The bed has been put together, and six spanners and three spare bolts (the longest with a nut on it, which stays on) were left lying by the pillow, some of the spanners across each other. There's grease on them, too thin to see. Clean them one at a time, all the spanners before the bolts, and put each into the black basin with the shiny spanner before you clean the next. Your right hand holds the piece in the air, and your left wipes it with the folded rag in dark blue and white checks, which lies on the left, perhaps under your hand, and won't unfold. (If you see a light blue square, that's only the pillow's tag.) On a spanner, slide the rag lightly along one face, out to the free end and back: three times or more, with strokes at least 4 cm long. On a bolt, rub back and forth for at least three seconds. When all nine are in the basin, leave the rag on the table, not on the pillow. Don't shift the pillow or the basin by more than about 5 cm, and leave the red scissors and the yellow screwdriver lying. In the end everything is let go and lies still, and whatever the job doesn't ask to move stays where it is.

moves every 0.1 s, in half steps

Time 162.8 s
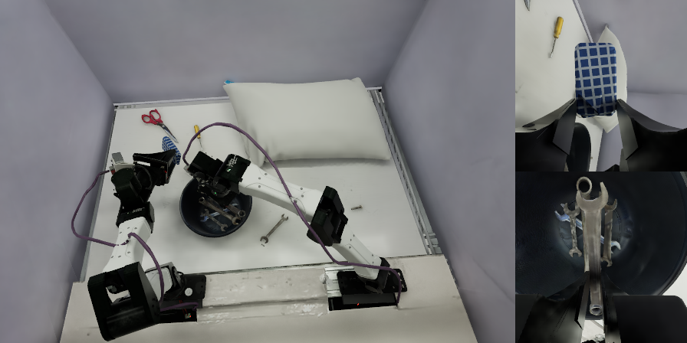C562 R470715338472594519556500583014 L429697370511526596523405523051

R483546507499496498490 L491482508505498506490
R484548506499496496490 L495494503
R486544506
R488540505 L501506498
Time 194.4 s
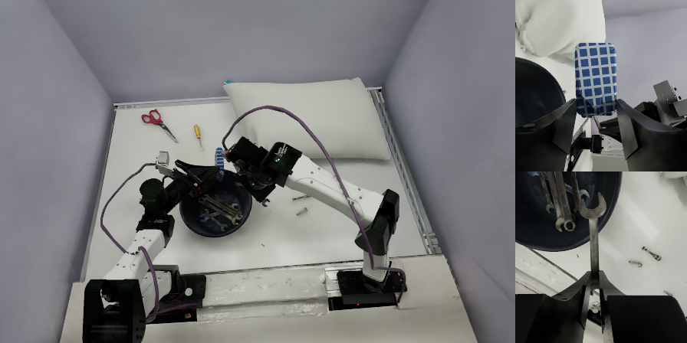C562 R495696336475594524566499575011 L465693355560510580516401500051

R432516498501488502490 L451500523498490493490
R432516498501486502490 L447496524500490494490
R416516502501484502490 L427496534500484494490
R435512501501486502490 L446496527500488494490
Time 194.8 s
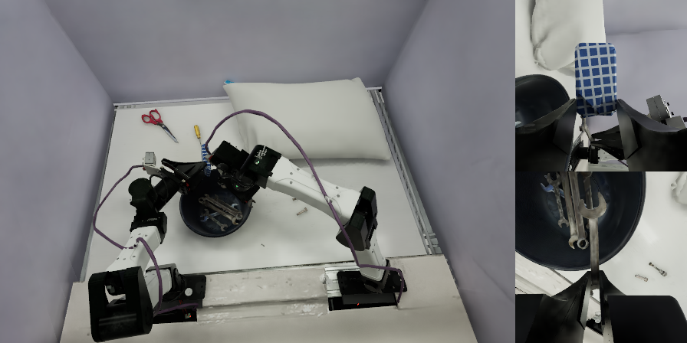C562 R484701337473593523562499578011 L454695359553510584513401503051

R441528495500484500490 L448488528502490494490
R451538489498484499490 L445482531504490495490
R437542494499482502490 L425480542504484495490
R445532496499486504490 L443476537506488495490
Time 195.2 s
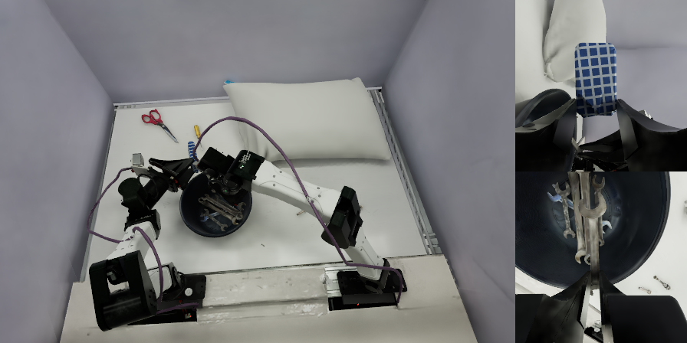C562 R478708337474594521558498582011 L444696363545510589509401507051

R450542493499488504490 L445470536507490496490
R458542494501492504490 L448470532507490498490
R459544496502494507490 L441472536505488497490
R470538495501494504490 L460476530504492499490
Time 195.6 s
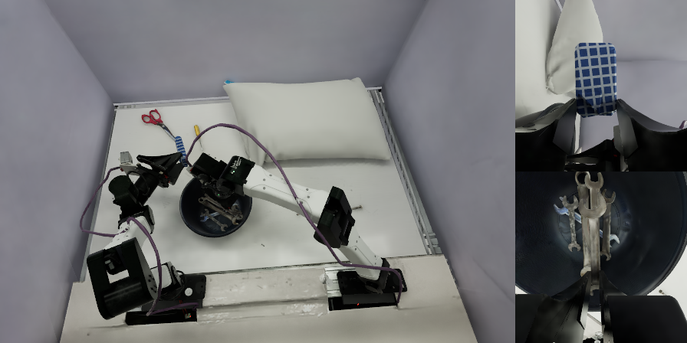C562 R472714337472594521556499583011 L436695367539508592506400506051

R480546492 L482480520
R483542493 L497482511
R485540493 L497482510
R485536493 L497482511
